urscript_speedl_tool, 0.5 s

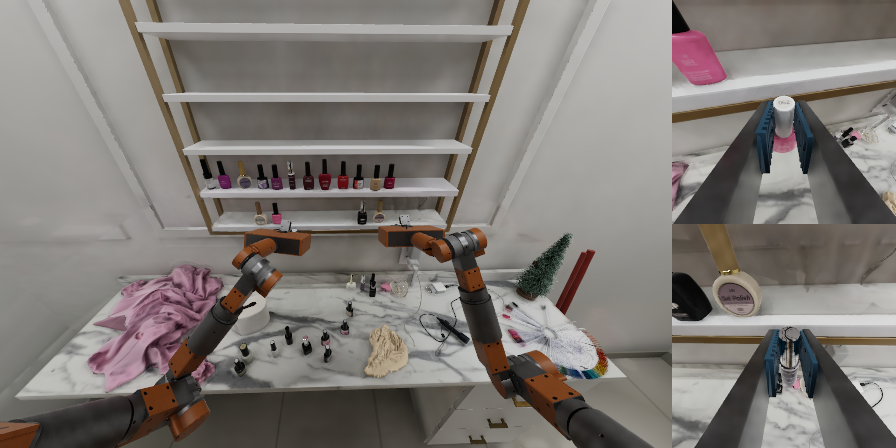R 204 414 602, -4 43 90, 100 0 4, 16. L -139 421 582, 15 44 89, 98 1 -17, 15. Base. Camera 811, 0 55 84, 100 0 0

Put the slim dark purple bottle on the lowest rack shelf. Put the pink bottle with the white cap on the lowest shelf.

speedl(in_tool([0.160, 0.011, -0.072, 0.04, 0.04, -0.01]), a=5) # right
rq_move(254) # right
speedl(in_tool([0.168, -0.017, -0.063, 0.24, 0.05, -0.13]), a=5) # left
rq_move(255) # left
set_base([0.000, 0.000, 0.000])
